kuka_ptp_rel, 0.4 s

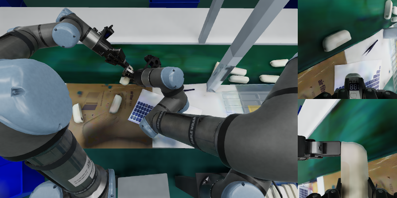R joints -42 -111 -125 16 96 -288, 508 98 150, 43 63 -64, -17 -64 -75, 39. L joints -79 -112 -94 -88 51 35, 570 108 168, -18 -69 -70, -19 -68 71, 18. Camera 88 -10 774, 43 0 -90, 0 -100 0

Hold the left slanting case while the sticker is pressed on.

R: PTP_REL {A1 0.03, A2 0.05, A3 -0.01, A4 0.20, A5 0.06, A6 -0.03}
R: GRIP(0.4)
L: PTP_REL {A1 0.10, A2 0.11, A3 -0.01, A4 0.11, A5 -0.13, A6 -0.01}
L: GRIP(33.1)
